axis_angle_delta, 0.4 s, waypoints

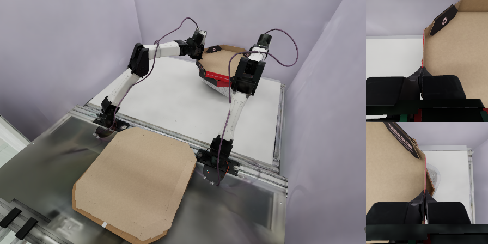R 598 -337 169, 79 0 -61, 0 -100 0, 1. L 588 9 175, 92 2 -40, 1 -100 -1, 1. Camera -439 -318 735, 61 26 -74, 40 -92 0

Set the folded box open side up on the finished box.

right position: 0.0 -0.4 -0.7; rotation: -0.70 0.45 -0.56 0.9; gripper: 4.0
left position: 0.1 -0.3 -0.7; rotation: 0.76 0.61 -0.20 0.7; gripper: 4.0
